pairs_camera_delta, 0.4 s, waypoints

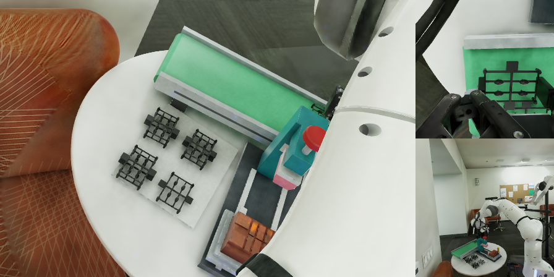R 254 1 1049, -38 59 71, -89 -45 -10, 62. Camera 702, 40 -60 -69

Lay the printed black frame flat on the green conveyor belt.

position x=-6 y=+9 z=+10 rotation rx=-0.9 ry=-2.0 rz=-0.8 grip=-41
